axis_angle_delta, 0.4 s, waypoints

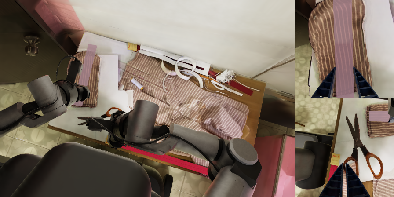R 175 55 102, -14 41 -90, 98 19 -6, 5. L 290 234 37, 33 3 -94, 10 -100 0, 36. Camera 180 -80 1006, 16 5 -99, 29 -96 0

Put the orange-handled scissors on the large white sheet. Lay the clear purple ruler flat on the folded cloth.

right position: 0.0 0.0 0.0; gripper: 0.0
left position: 0.0 0.2 0.0; rotation: 0.63 -0.77 -0.12 0.2; gripper: 7.2
